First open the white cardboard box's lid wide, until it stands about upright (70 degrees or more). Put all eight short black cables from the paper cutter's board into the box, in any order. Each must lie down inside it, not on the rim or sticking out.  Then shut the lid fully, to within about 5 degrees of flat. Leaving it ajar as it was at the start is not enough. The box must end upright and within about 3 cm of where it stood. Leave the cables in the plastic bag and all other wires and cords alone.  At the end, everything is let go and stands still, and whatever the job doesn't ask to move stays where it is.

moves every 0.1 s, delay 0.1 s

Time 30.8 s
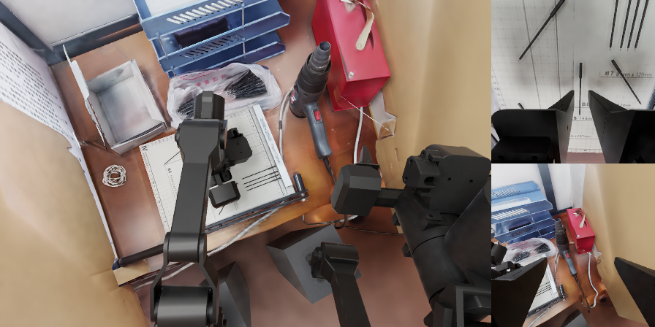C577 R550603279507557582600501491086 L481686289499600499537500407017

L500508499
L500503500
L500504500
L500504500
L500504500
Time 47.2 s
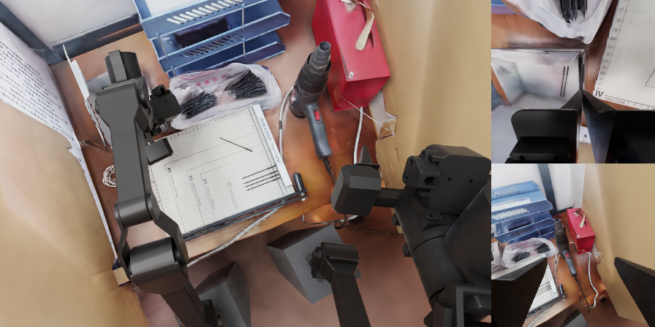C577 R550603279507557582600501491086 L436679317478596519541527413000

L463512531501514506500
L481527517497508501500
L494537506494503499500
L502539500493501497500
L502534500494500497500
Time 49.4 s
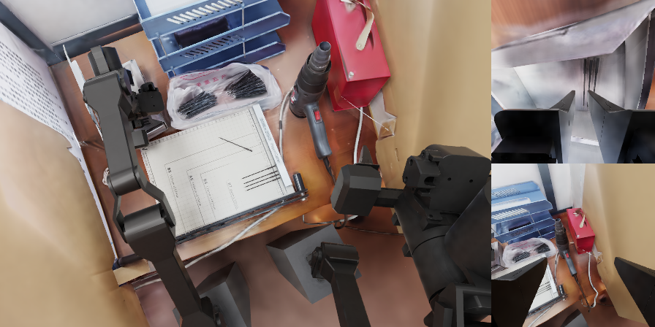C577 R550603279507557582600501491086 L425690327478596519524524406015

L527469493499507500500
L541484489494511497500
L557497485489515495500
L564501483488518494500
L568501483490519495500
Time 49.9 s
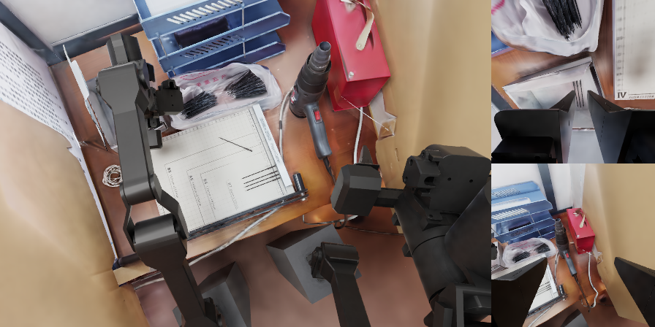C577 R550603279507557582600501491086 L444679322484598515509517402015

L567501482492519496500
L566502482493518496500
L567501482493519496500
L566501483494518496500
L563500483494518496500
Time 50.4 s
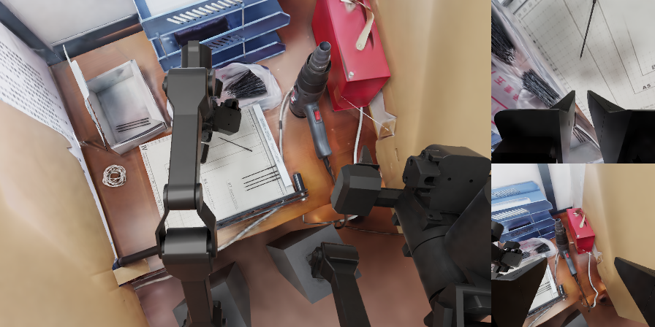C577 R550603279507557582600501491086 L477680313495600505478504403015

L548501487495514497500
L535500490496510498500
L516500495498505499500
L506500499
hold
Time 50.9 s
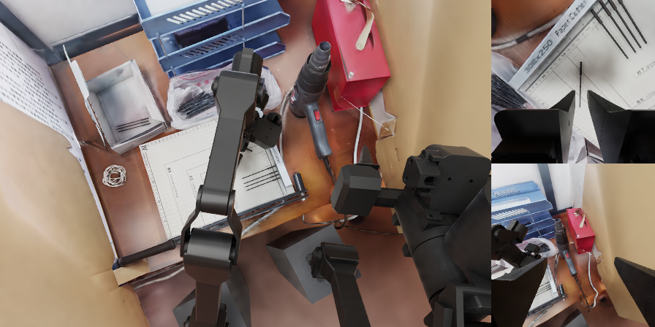C577 R550603279507557582600501491086 L495679308499600499460499408015

hold
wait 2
L500510499
L499520498
L499525497
L499522499
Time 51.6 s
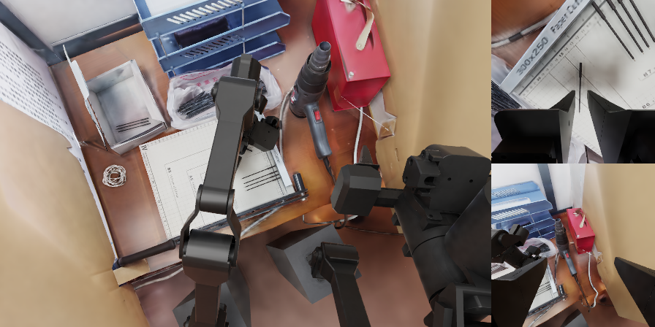C577 R550603279507557582600501491086 L495685307499600499460498408015

L500515499
L500509500
L500506500
L500505500
L500503499500500500485
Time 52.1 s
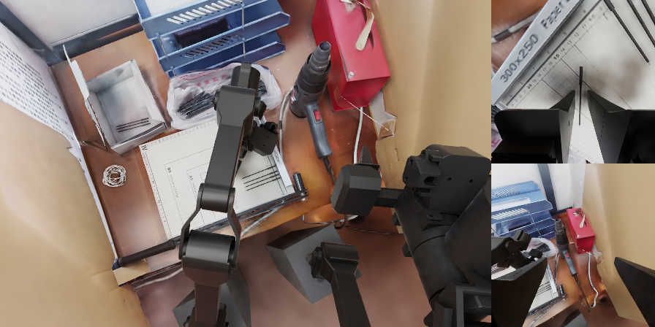C577 R550603279507557582600501491086 L495690307499600499460499408015

L500501499500500500484
L500502499
L500502499
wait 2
L499488498
L499475498
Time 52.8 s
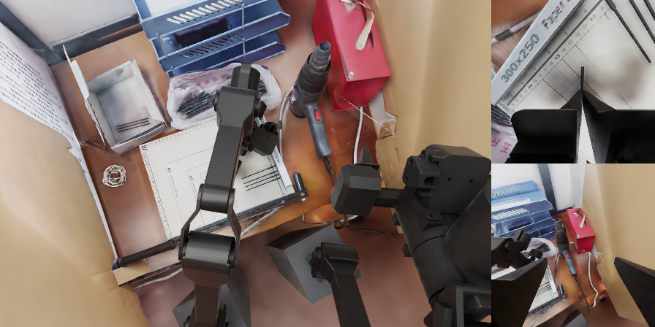C577 R550603279507557582600501491086 L495690307499600500460500408000

L496469490
L493470482
L494483487
L497494496
hold
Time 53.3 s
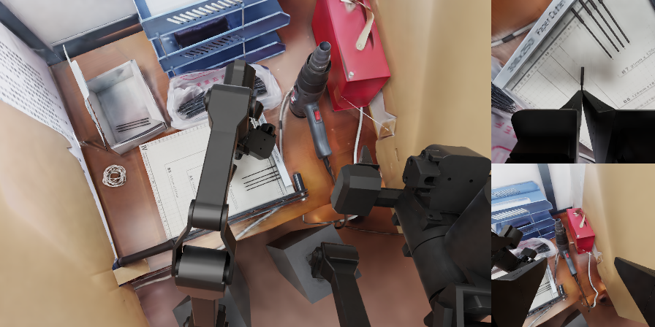C577 R550603279507557582600501491086 L493680302499600499460499408000

hold
hold
L480498502503495501500
L460497504506490502500
L439497505509485504500
L431496506510483505500
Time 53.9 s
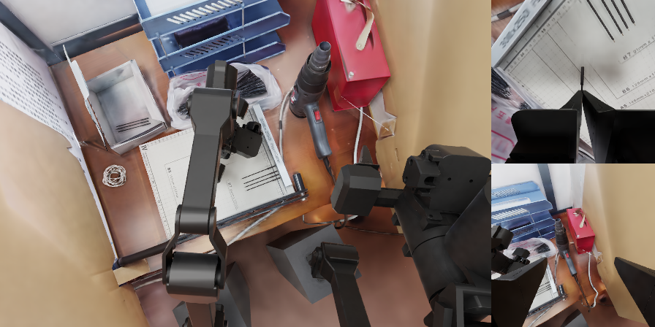C577 R550603279507557582600501491086 L483679303498600504469503405000

L427496509511482504500
L427496512511481504500
L430497521511481505500
L433497529512481505500
L437499539512482505500
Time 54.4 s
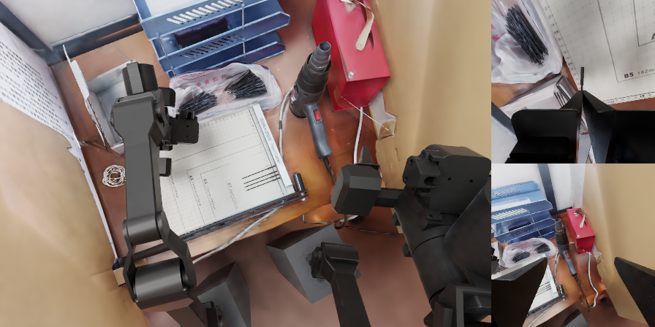C577 R550603279507557582600501491086 L447678311486597520499520402000

L440500544511482504500
L453505538508485503500
L464510531505488502500
L481525517499493500500
L494536506495497498500
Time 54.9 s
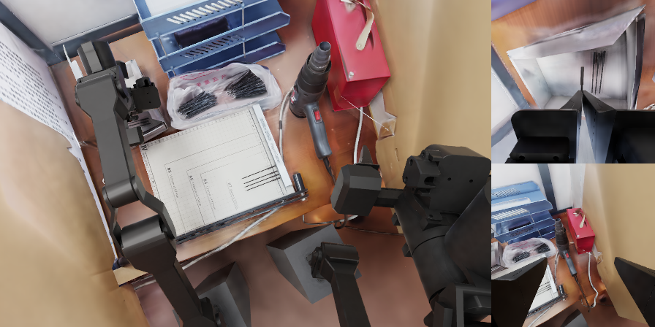C577 R550603279507557582600501491086 L424683329475593527522533408000

L501537500494500497500
L502533500494500497500
L501517501497500498516
L500505501499500499516
L500498501501500500513
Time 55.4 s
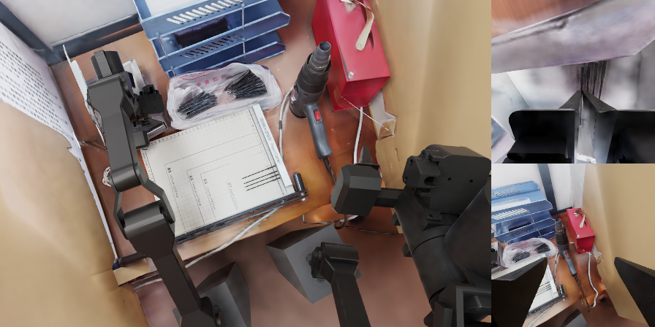C577 R550603279507557582600501491086 L424698329478596518524524406011

L500498501
hold
hold
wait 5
L502485500502500501500
L503469499503500502500
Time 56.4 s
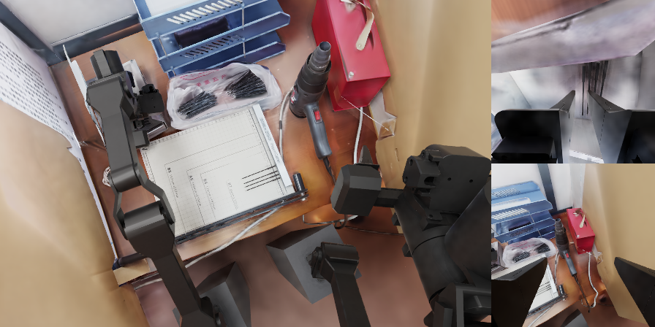C577 R550603279507557582600501491086 L424697329478596519524525406015

L508458497504499502500
L513455495504499501500
L532472486498499497506
L547488478491499493506
L561499472490499493508
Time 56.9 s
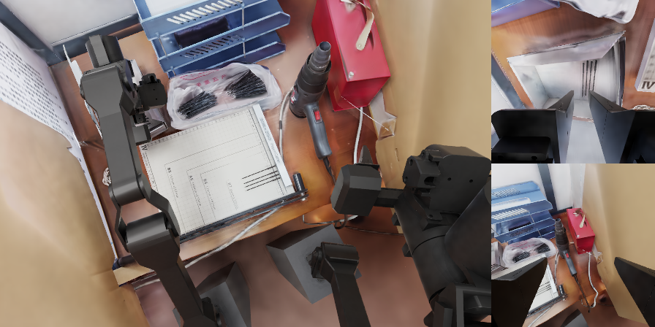C577 R550603279507557582600501491086 L433680326478595521525526407020

L565501469494498494500
L567502469496498494509
L568502469496498494505
L568502469496498494508
L567501469496498494500
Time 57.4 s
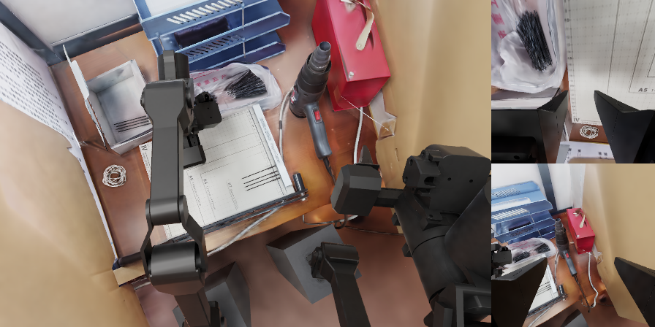C577 R550603279507557582600501491086 L465679310487599510530513406033

L567501469496498494509
L567501469495498494505
L566501469495498494508
L565501470496498495500
L551501476497498496506
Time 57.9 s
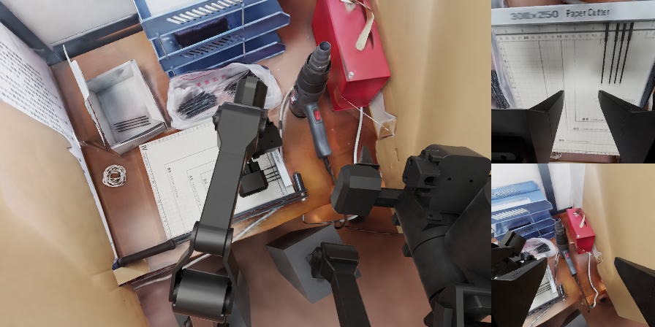C577 R550603279507557582600501491086 L498679294496600502534504406045

L537501483498499497500
L518500492
L506500497
hold
hold
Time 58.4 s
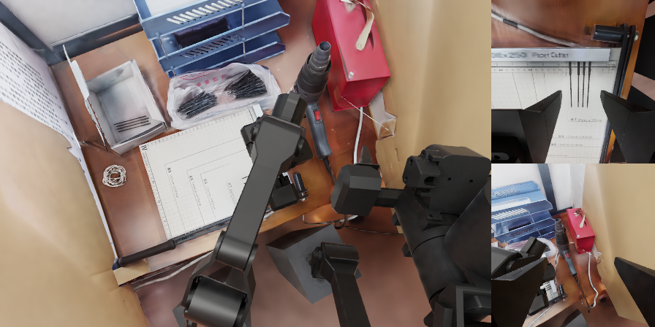C577 R550603279507557582600501491086 L511679288499600500535500407049

hold
hold
L500510499
L500520499
L499524498
L500522499
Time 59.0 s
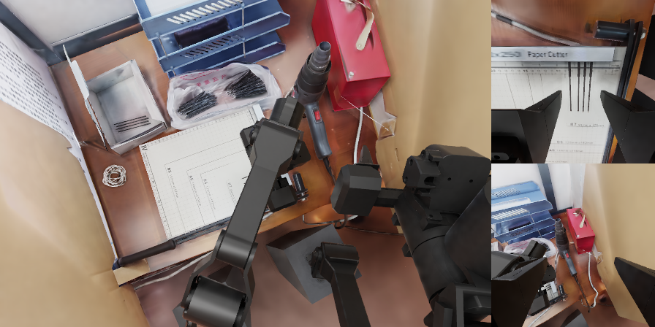C577 R550603279507557582600501491086 L510684287499600500536501407049

L500517499
L500511499
L500506499
L500505500
L500503500499499500460
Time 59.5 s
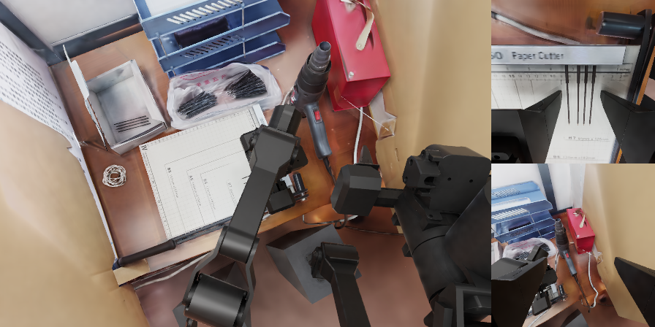C577 R550603279507557582600501491086 L510690287499600500536501407049

L500501500499499500460
L500501500500500500464
L500501499500500500486
hold
hold
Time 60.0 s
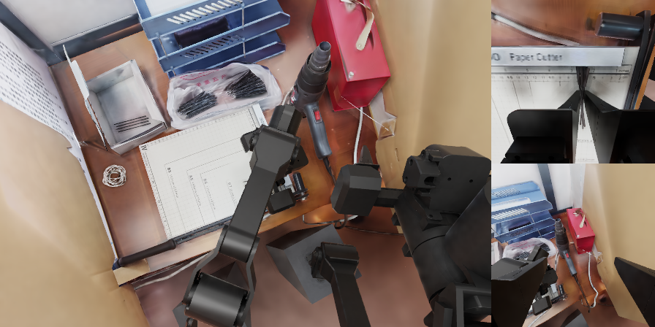C577 R550603279507557582600501491086 L511690287499600500536500407004

hold
L499488501
L499475501
L496469511
L493471520
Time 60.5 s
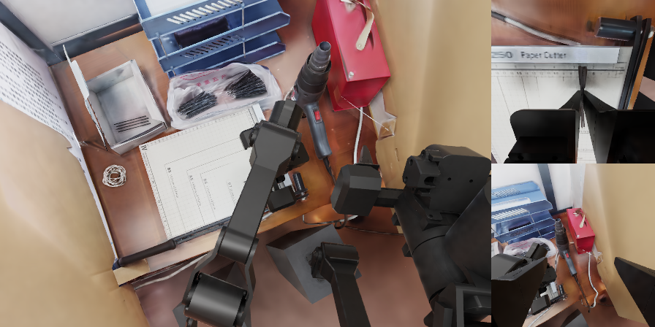C577 R550603279507557582600501491086 L510685288499600499536500407001

L494484515
L498495504
hold
hold
hold
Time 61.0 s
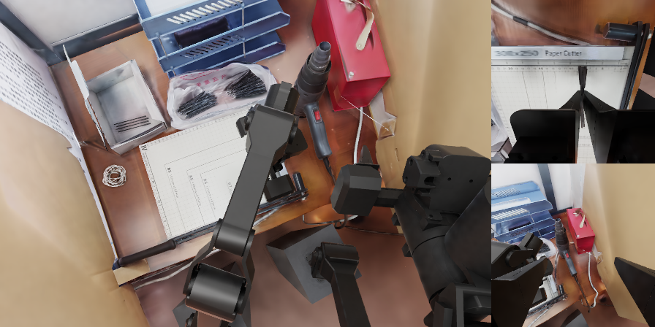C577 R550603279507557582600501491086 L509680292499600499536500407001

hold
L480498505502501502499
L460497510504501504499
L439497513506501506499
L430498514507502507499
L425498516507502507499
L424497516507502508499
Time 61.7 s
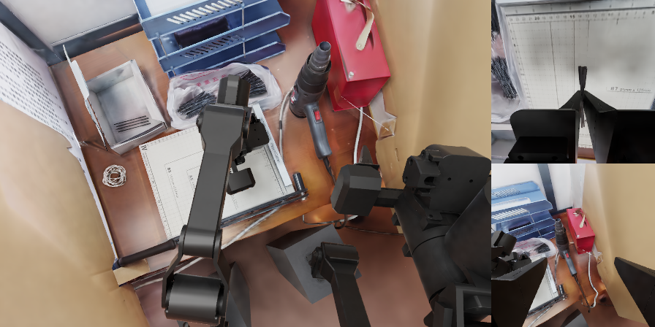C577 R550603279507557582600501491086 L484679298492599508534510406001

L426497517507502508499
L426497519507502508499
L430499527507502507499
L432500534507502507499
L436500542507502508499
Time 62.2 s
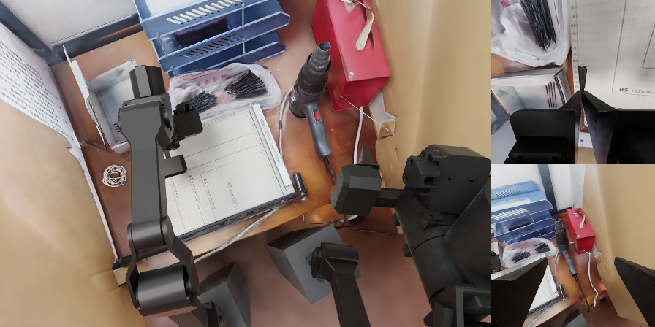C577 R550603279507557582600501491086 L448678310482596521528526408001

L440501547507502508499
L451505542505501506499
L459509536503501504499
L477524520499501501499
L491536508495500498499
